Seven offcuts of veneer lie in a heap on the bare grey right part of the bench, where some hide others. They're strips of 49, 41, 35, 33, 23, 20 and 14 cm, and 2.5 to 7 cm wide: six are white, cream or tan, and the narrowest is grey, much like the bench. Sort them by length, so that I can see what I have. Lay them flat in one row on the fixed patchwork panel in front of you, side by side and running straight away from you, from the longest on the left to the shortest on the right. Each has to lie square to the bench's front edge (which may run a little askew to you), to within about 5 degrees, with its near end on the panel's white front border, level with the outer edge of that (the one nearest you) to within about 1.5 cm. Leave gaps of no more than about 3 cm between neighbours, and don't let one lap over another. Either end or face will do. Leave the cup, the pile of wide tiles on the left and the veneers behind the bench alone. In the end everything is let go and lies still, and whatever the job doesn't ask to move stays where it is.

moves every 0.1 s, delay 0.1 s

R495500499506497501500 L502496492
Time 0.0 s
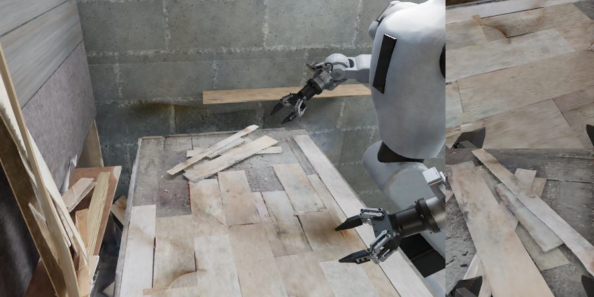C530 R550641550424559473468502595090e696596558 L560639387421558517519498598090e708590396

R491500497513495501500 L504492484
R486499493518492502500 L506489473e503484484
R483498490520490503500e483489540 L507487468e503479480
R480498489522487504495e476486547 L508486465
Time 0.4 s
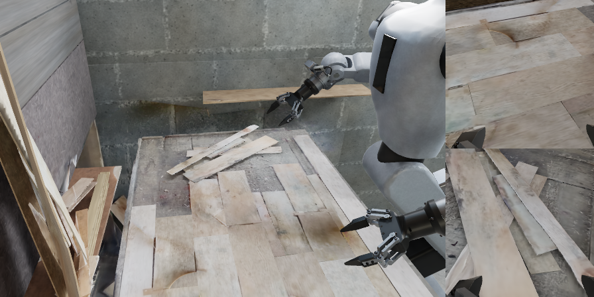C530 R546641550424562480461482590090e692595566 L562635381420558518519497598090e709587394

R481500487525485504495 L508486466
R477500487527483506493 L507485466
R475500485528480508495 L507485466e501480484
R473501486529477509494 L507486467e501476482
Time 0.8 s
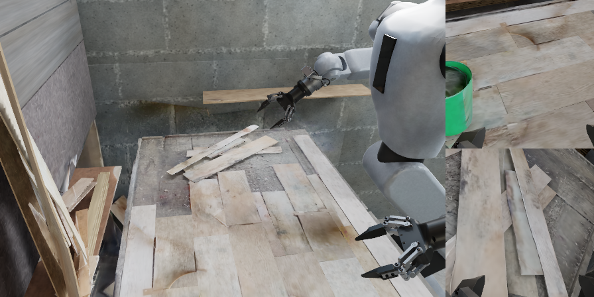C530 R537641547423563488447448566084e679589585 L564629369420558518520497598090e709582388

R472503487530475509495 L508488468
R471503487530472511493 L506491476
R471504487529469511495 L503493483
R471506489529466510494 L502497492e501486493
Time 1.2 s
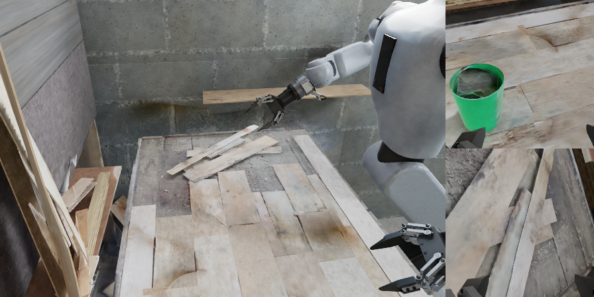C530 R525640541419556483442420515078e658578602 L567625359421558517519497598090e709575383

R470505491529465509500e442461524 L501499497e502484493
R471507493527463508493e438455518 L501501499
R473506491523466507495
R481505502516479504500
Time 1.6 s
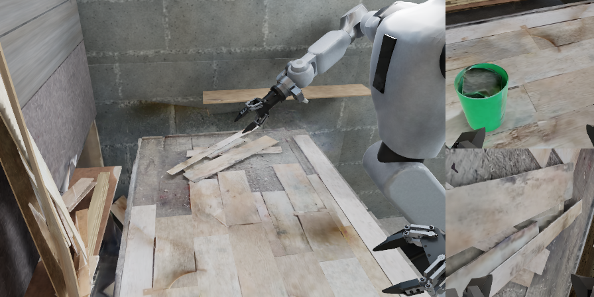C530 R514642535426556463462419456071e636564611 L567624358421558517519497598090e709572382

R482505501518475502500 Le501490496
R478507496523465502500 Le501488495
R469502497523463503493
R470502497522465501493
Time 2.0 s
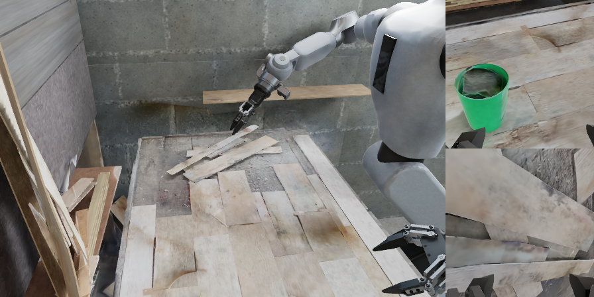C530 R508646533445567450492437423069e626570610 L567624357421558517519498598090e710569381

R474503497521467498492
R477503495521468497495e410418499
R485510504527465494494e400384489 Le501489496
R486514513534461492500e389366469 Le500489496
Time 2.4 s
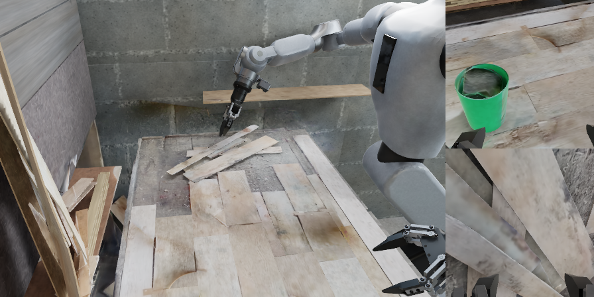C530 R500646526464577447523452415061e606575606 L567624357420558517519498598090e710569380

R485514526540459492495e384354449
R483513543546457492500e384347430
R479509563551459494500e394348417
R474503581553462496500e408354407
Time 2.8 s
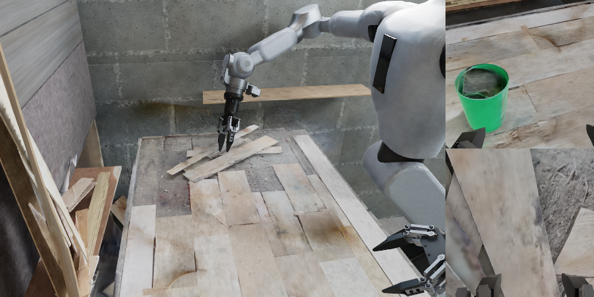C530 R502653509486584448547459421056e583558597 L567624357421558517519498598090e710567380

R470495590551469499500e428371407
R468488587545476501500e449396412 Le500492497
R472485566533484502495e470431431 Le500491497
R484491530517492502495
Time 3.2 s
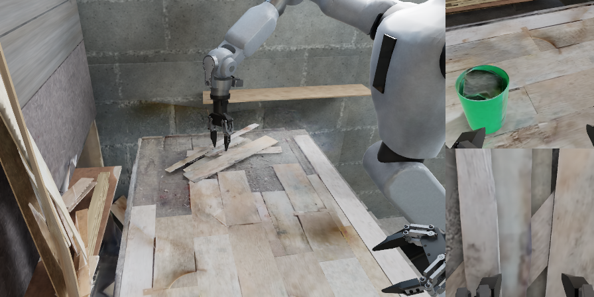C530 R497655526500599490573493432055e559527573 L567624357420558517519498598090e710566379

R501504508506497499500
R501501501e497496491
Re499496494
hold
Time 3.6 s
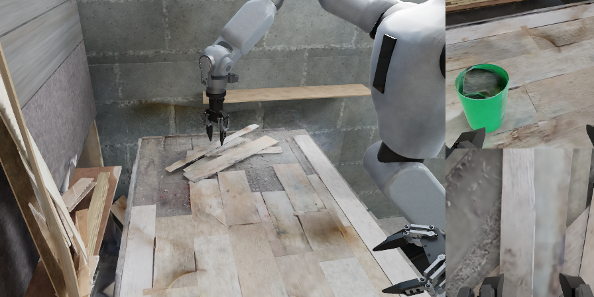C530 R495655531500600500576500435052e556521564 L567624357421558517519498598090e710565379

hold
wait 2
R498501502
R496502503500501500500
R495503505e495493485
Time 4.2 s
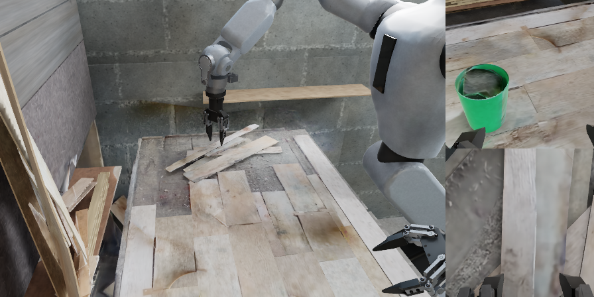C530 R495654531500600500576500435052e556520563 L567624357421558517519498598090e710565379

R497504504500502500500e494491480
R495502507
R495502507
R497505503e495495483
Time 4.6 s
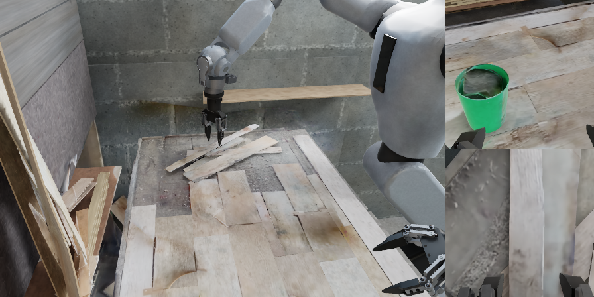C530 R493655532500600500575500434052e554518558 L567624357421558517519498598090e710565379

R500507501e494494478
R500506504
R499505504
R500507501e495499485
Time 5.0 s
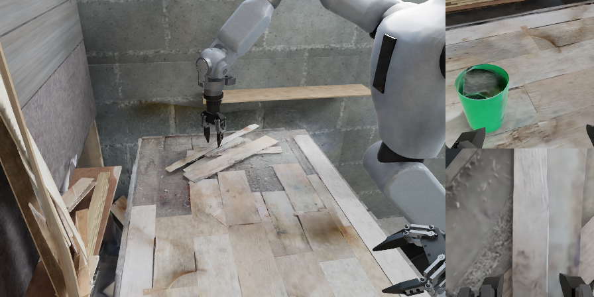C530 R493658533500600500575500434052e553517553 L567624357421558517519498598090e710565379

R500505501e495496482
R500504503
R499504503
R500504501
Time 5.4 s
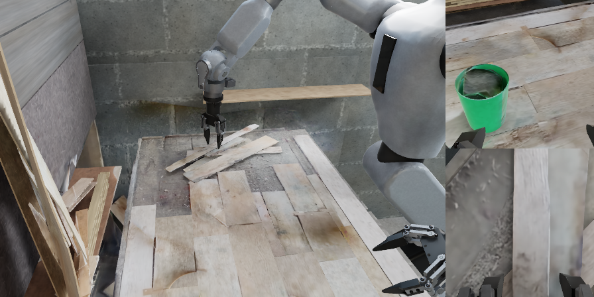C530 R493659533500600500575500434052e551516549 L567624357421558517519498598090e710565379

R501506501e497501491
R500507501e496502489
R500500500
hold
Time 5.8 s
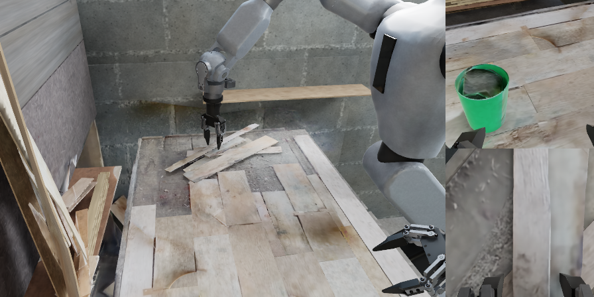C530 R493660533500600500575500433052e551516546 L567624357421558517519498598090e710565379

hold
hold
R500500500500500500495
R500500500500500500495
R500500501500500500472
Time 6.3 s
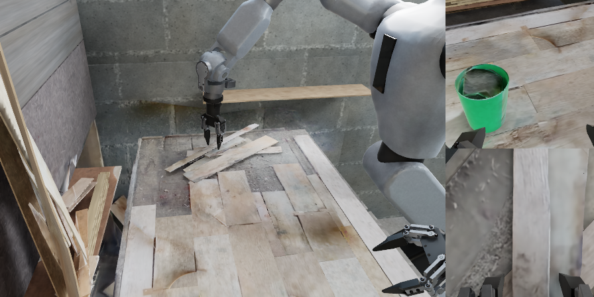C530 R493660533500600500575500434050e551516546 L567624357421558517519498598090e710565379

R500500501500500500474
R498500503501500501481
R497500504501500501490
R498500503501500500490
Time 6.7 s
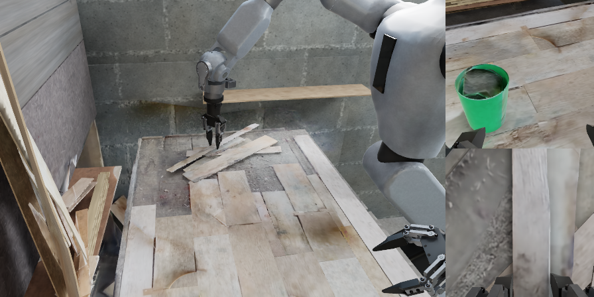C530 R493660532501600499575499434034e551516546 L567624357421558517519498598090e710565379

R498500503501500500490
R499497503
R501493502
R500481501
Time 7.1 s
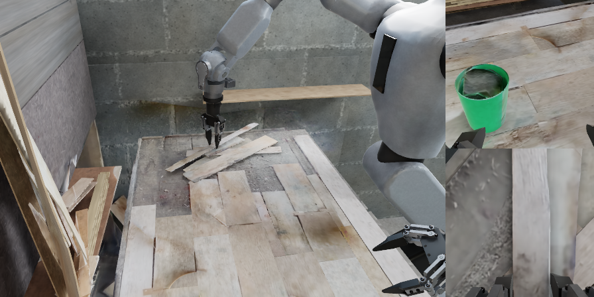C530 R493659533500600500575500434034e551515546 L567624357421558517519498598090e710565379

R499472500
R498469500
R500469501
R500481501e507485495
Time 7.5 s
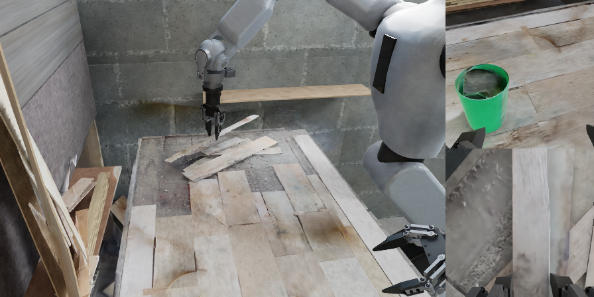C530 R493649533500600500575500434034e554509546 L567624357421558517519498598090e710565379

R500493501e503493495
hold
hold
hold
